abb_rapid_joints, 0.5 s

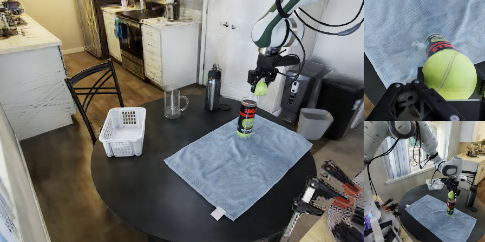R joints -18 42 -3 -101 8 144 -10, 623 -229 282, 3 3 -100, 27 96 3, 65. Camera 63 635 744, 67 -51 -55, -60 -80 1
MoveAbsJ [-17.6,42.0,-3.0,-100.9,8.2,143.7,-9.7], vmax, fine, tool0;
g_MoveTo 64.5;

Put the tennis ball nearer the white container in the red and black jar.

MoveAbsJ [-14.6,45.8,-4.8,-94.0,6.4,139.4,-5.4], vmax, fine, tool0;
g_MoveTo 24.0;
